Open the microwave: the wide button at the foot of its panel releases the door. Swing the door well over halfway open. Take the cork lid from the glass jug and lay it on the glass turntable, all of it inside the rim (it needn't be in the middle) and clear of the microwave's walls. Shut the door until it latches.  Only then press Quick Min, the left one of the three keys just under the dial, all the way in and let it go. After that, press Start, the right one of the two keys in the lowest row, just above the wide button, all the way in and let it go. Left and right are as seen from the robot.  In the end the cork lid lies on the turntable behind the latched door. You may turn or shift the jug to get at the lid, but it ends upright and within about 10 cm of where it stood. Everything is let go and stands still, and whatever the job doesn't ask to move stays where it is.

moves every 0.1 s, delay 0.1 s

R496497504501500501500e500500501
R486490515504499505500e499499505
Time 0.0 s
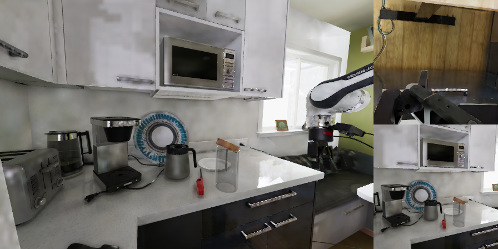C505 R636559377488596473411478461088e670465281

R471478532508497511500e497498511
R452462552513496518500e494497518
R436445570518494524500e491495526
R425429585522492528500e487495535
R444446566516493520500e488495530
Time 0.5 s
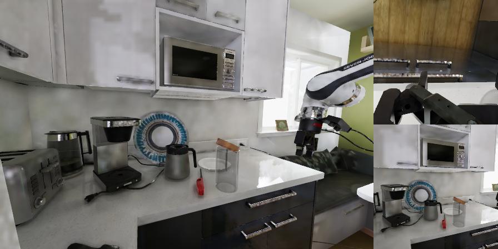C505 R623547390471595487417468455088e669464283

R439435572519493521500e486496535
R431420580524492525500e483497539
R444435565519494520500e486498532
R440420569522493522500e484499536
R435405575527494525500e482500539
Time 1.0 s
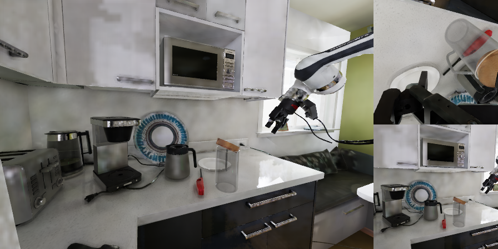C505 R600521414445583507431460440088e666463292

R449423560522495520500e485500532
R448412561524496521500e483501535
R448402561527496522500e481503537
R445387563530497525500e478504539
R461416547522498518500e482504532
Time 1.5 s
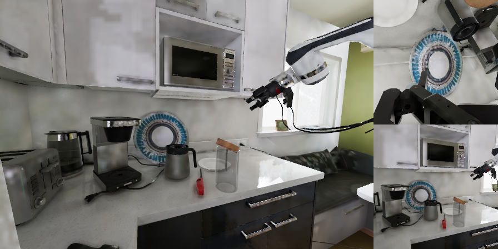C505 R580488435423558527446463425088e661463302

R465421542521499517500e482505531
R469424538521500516500e483506530
R471422535521501517500e483506529
R476432529518501514500e485506526
R483451522513501510500e488505521
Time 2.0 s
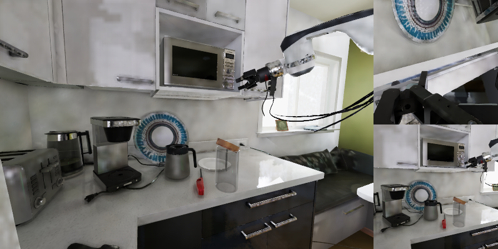C505 R568459447413531538453471416088e656464310

R489470516509500506500e491504516
R493483512506500503500
R496490510504500502500
R497492508504500502500
R498492507503500502500
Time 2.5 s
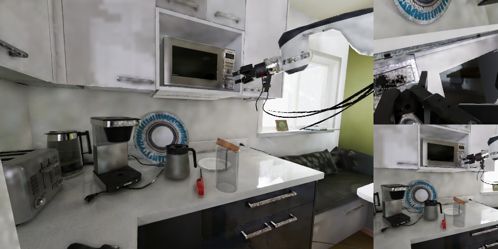C505 R565451450411523540455474415088e654465313

R498492506503500502500
R499494505
R500496504
R500498503
hold
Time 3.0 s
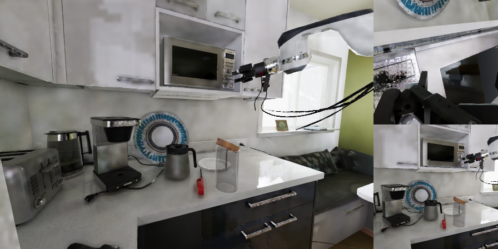C505 R565449451411521540455476414088e653466315

hold
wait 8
R502506509
R503511518
R502512519
R499510521
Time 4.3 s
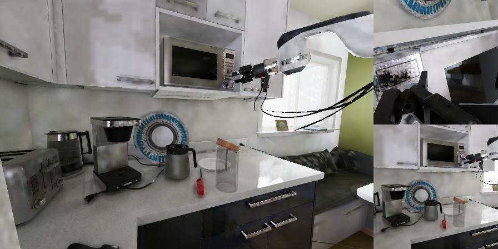C505 R566450454411520541455476414088e653466316

R497507520
R497503515
R497500514
R497499512
R497498511
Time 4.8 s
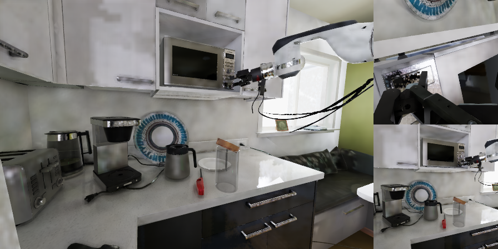C505 R565453460412521542454476415088e650468321

R497499509
R498499508
R498499507
R498499507
R498499507
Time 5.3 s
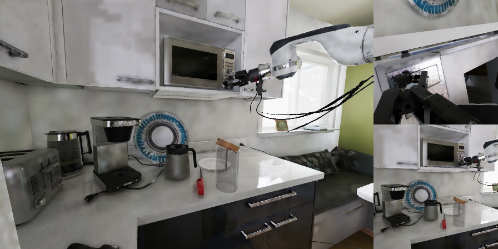C505 R563453464412520543454477414088e649469324

R498499507
R499499505
R500499503
hold
hold
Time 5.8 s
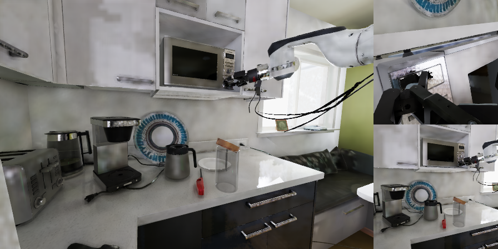C505 R563453466412520542454478414088e648470327

hold
hold
hold
hold
hold
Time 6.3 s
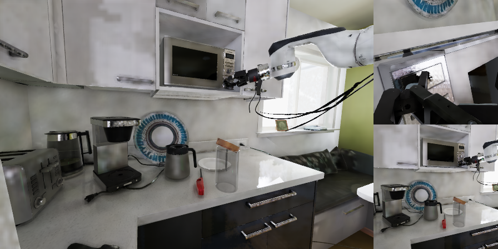C505 R563452466411521540455476414088e648471328

hold
hold
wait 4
R497500499
R493500498
R490499497
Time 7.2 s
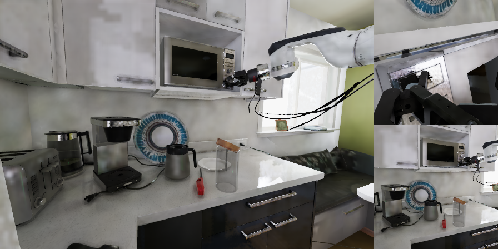C505 R562452465411521540456476414088e648471328

R488499498
R491499500
R493499504
R495500507501503499500
R495501510501503499500
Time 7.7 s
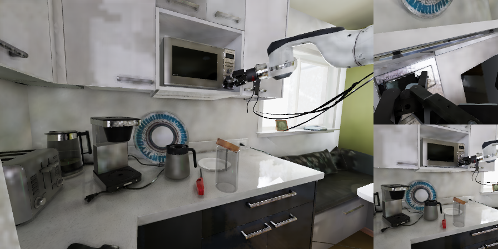C505 R559452464410520538457475413088e647471328

R495501511501503498500
R495501512501503498500
R496500512501503498500
R496500511501503499500
R497501510501503499500
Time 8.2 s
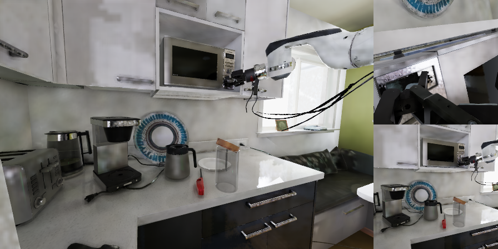C505 R558452465410520538457475413088e646472330

R498501508501503499500
R499501507501503499500
R499501507501503499500
R499501507501503499500
R499501507501503499500
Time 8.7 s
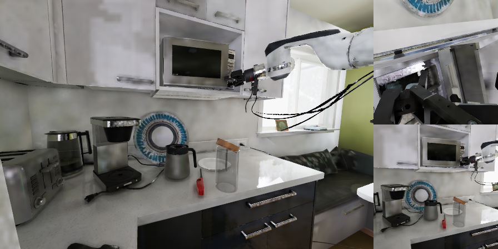C505 R558452466410520539457475413088e646473331

R499501505
R500501503
R501501502
hold
hold
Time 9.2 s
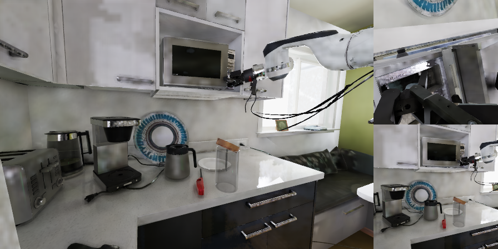C505 R557452468411520541455476414088e645473331

hold
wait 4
R502500493
R503500488
R505500482
R506500476
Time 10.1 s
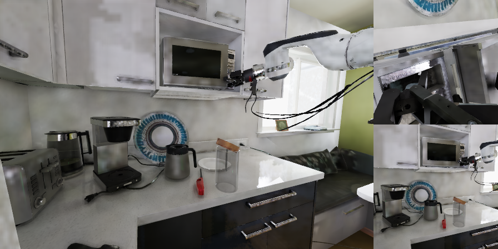C505 R558452468411520541455476414088e645473331

R504501476503499498500
R500502477506498497500
R493505481511496494500
R487507484516495493500
R483508486517495492500
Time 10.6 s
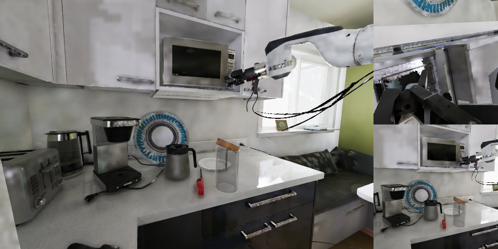C505 R558452464411521541455482413088e646471328

R483507488516495492500
R481505491512497495500
R479504494508498497500
R482504492506498498500
R500500500500500500500
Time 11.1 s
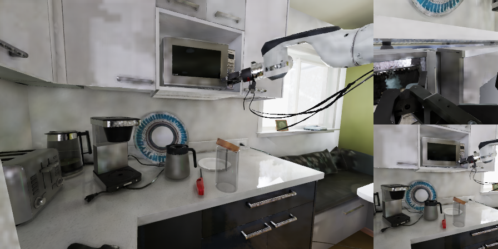C505 R553453463412521542457496410088e645471327

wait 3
R498501497501499500500
R497502495502499499500
R495503493503498499500
R492503493504498499500
R490503493504498499500
R489503493504498499500
R489503493504498499500
R489503493504498499500
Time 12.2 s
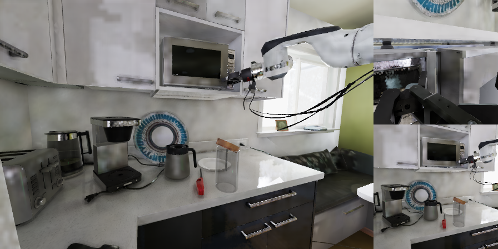C505 R553453463412521542457497410088e645471327

R489503493504498499500
R489503493503498499500
R489503493503498499500
R489503493503498499500
R489503493503498499500
R489503493503498499500
R489503493503498499500
R489503493503498499500
R489503493503498499500
R489503493503498499500
R489503493503498499500
R492503492503498499500
R495503492503498499500
R497503492503498499500
R500503492503498500500
R503503491503498500500
R505503491503498500500
R505502491502498500500
R505502491
R505502491
R505502491
R505502491
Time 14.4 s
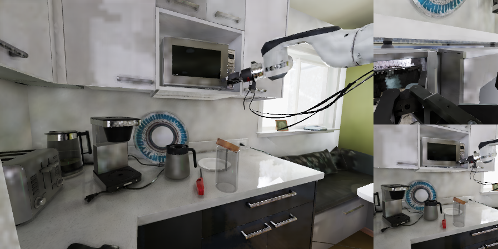C505 R553453463412522542457498410088e645471327

R504501491
R502500492
R500500493
R499499495
R498499497
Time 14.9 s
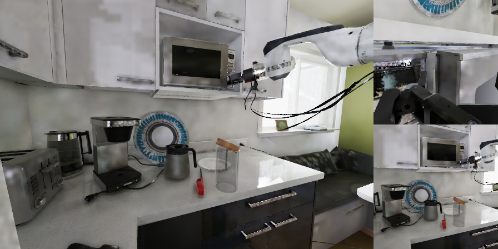C505 R555454461411521542457500410088e646470325

R497499498
R497500499
R498500500
hold
hold
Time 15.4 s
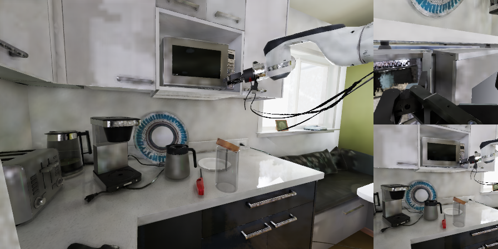C505 R554454460411521541458499409088e647470325

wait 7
R495499501
R490499501501500500500
R487499503
R485499505
R486499504
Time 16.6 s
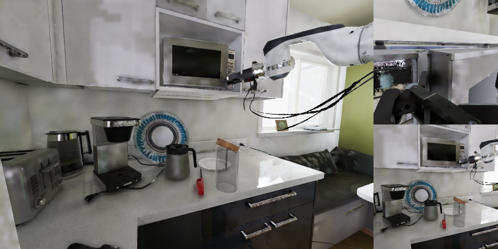C505 R552454459410521539460499409088e646470325

R487499501
R489499496
R490498491
R492498486501503499500
R494499480501503499500
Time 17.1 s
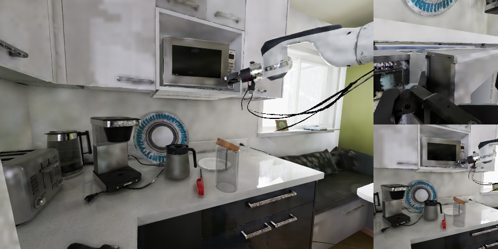C505 R549454458410520538461499408088e646470325

R499500471500503499500
R502502464500503499500
R505503455500504498500
R506505448501504498500
R506506448501503498500
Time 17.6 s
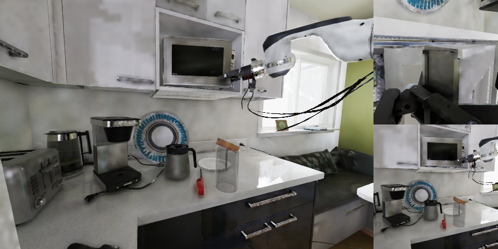C505 R547452449410519539460499408088e648467318

R505508445501503497500
R504509444500504497500
R502509442501504497500
R502509452500504497500
R499509451500503497500
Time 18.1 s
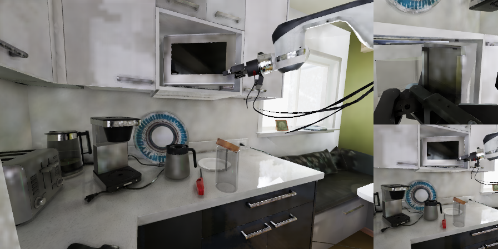C505 R547451432410519540459499409088e655464304

R496510451500504497500
R495510450499505498500
R497509458499505498500
R496508457499505498500
R495507458499505498500
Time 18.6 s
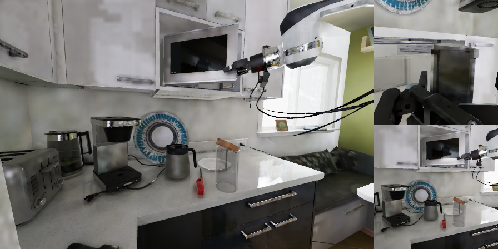C505 R543452416411519541458501409088e660463294

R494506456499506498500
R497505463499506499500
R494505463499506499500
R492505463499506499500
R489504460499506499500
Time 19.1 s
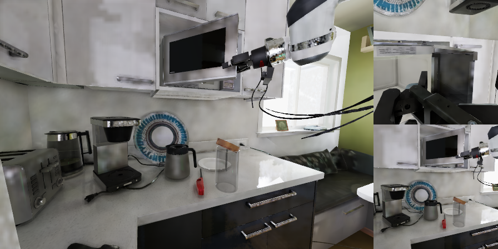C505 R538453401412520543456500410088e663464286

R493503468500506499500
R491503468500506500500
R489502469500507500500
R486501467500508500500
R489500473501507500500
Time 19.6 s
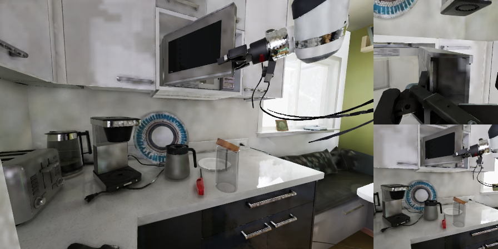C505 R530453387413521545454500411088e663464280

R487500473501507500500
R484499473501507500500
R480498471501507501500
R485497476501506501500
R483497475501505502500
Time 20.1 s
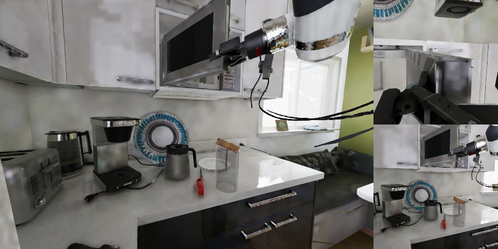C505 R521455375415523548451500413088e658466274

R481495475502505502500
R476495472502506502500
R481493477502505502500
R497501477502504502500
R513508477502504503500
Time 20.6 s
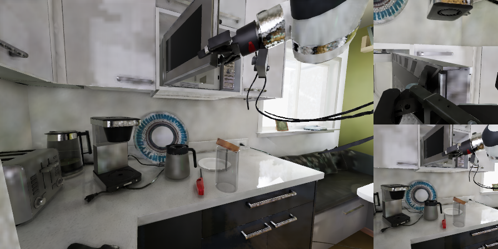C505 R511457365417524550449500414088e653468269

R525516475502504503500
R525515478502503503500
R525521476502503503500
R523525477502503503500
R522532476502503502500
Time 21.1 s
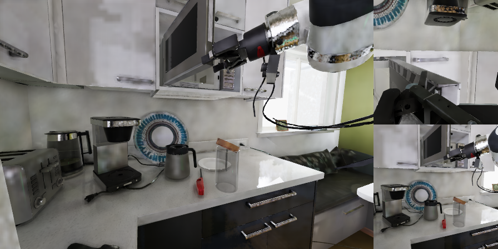C505 R515465357417524551448500415088e657470263

R519525481502503502500
R520528489504506497460
R519531496506509493460
R518527500506510493461
R518527507506513489470
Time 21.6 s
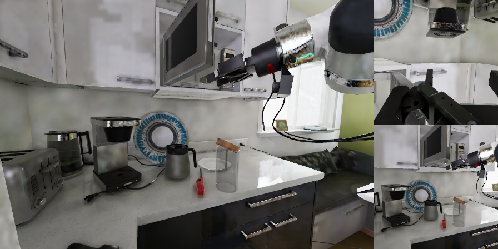C505 R518479352420527554445505417070e658473256

R518525514506516485480
R518524519508518481489
R518524522509520480500
R517522522510520480500
R515521522510520480500
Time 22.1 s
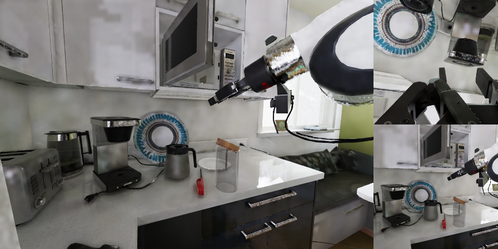C505 R522493358438540567436522427045e646485242

R514519522510520480500
R513518521510520480500
R512516521511519480500
R511516521511519480500
R510515521512519480500
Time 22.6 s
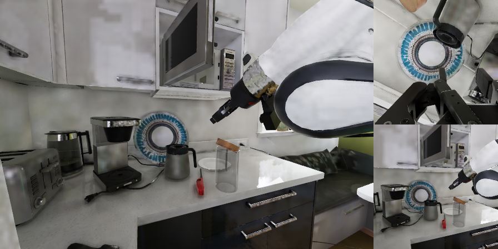C505 R526506367466549580433547443045e629500235

R509515521512518480500
R508514520512518480500
R507513520512518480500
R506512519512518480500
R505511518512517480500
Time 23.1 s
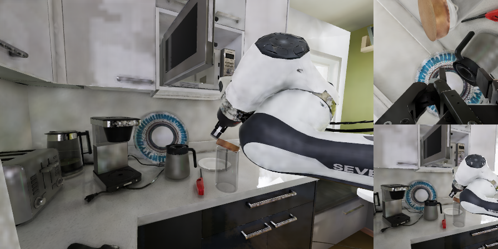C505 R531519376498549587440569460045e614513236

R502502512511512486500
R500499510511510488500
R500496507510509490500
R500496505509509490500
R498495504509508492500
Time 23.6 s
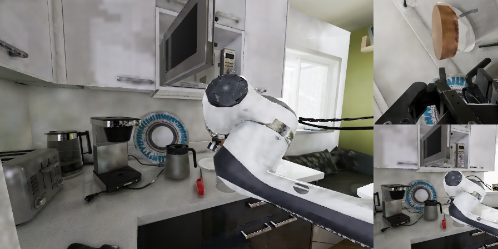C505 R534527383521541589451583473045e603523241

R497493503509506493500
R496492502509505495500
R496491500508504495500e494503505
R496490499508504496500e496501505
R496491499507504496500
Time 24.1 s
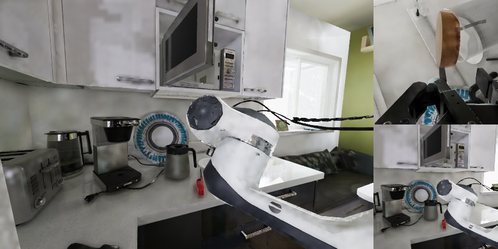C505 R535531386531535588459589479045e599528245

R495490499506503497500
R494488498506502499500
R494485497506501500500
R494484495506501501500
R494484494506500501500
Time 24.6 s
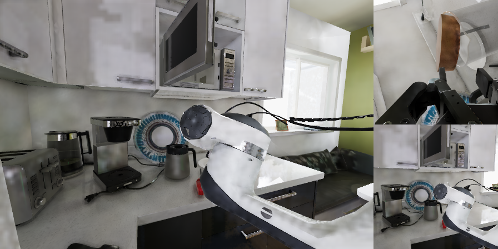C505 R535533387536533587462591482045e597529247

R494484494506500502500
R495487495505500502500
R497490496503500501500
R500494497
R501497498
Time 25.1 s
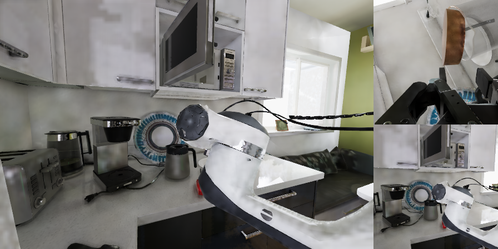C505 R533529387536529589461591486045e597528247

R502499498
hold
hold
hold
hold
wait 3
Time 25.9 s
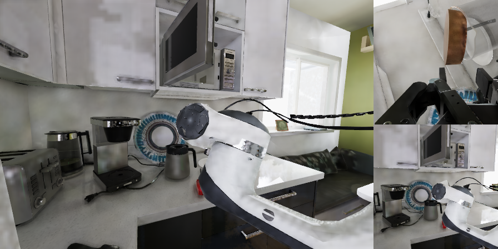C505 R534529386536528589461591486045e597528246

hold
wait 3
R504506512
R510512524500502500500
R512515530
R509516534
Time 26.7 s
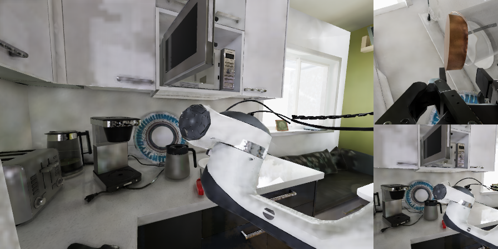C505 R537530388538529588461591487045e597528247

R505514532
R503512528e492496513
R502510524e494494511
R501510523
R501507521499498505500
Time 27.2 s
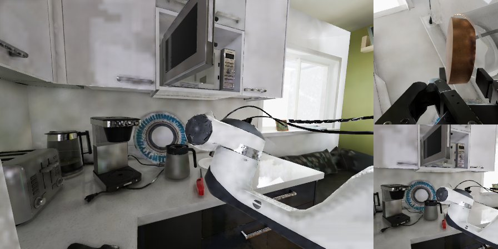C505 R541534397540528588462592488045e595529250

R501505519498498507500
R501503518497498509500
R501503517495498510500
R498503514495498509500
R496503511496498508500
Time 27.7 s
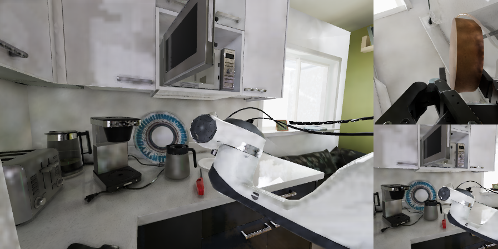C505 R544534402539529587459590489045e594528252

R494504508497498507470
R494504506497497506470
R494504506498497505473
R494505506498498504482
R495504505498498504484
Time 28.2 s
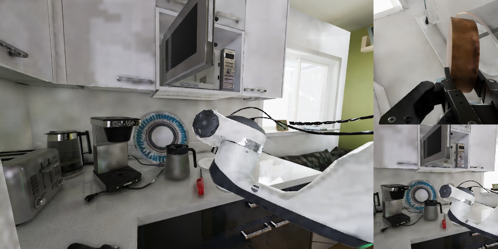C505 R544534403537531587456589487031e594525253

R496504504498499503484
R496504503498499502484
R497504502
R497504500
R497504499
